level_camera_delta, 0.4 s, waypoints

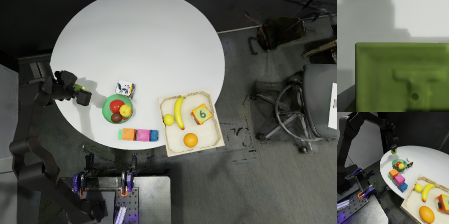R -416 729 249, 7 94 33, 94 5 -34, 43. Camera 870, 0 98 21, 100 0 0

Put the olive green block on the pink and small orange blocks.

R619468412490485497457
